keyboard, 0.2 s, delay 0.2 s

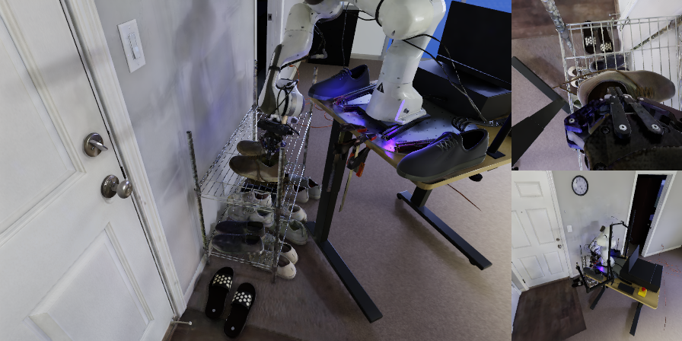R 60 785 1088, -19 96 -21, -91 -9 40, 5. Camera 570, 0 62 78, 100 0 0

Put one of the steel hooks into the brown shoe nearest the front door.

> a1 f5 x5
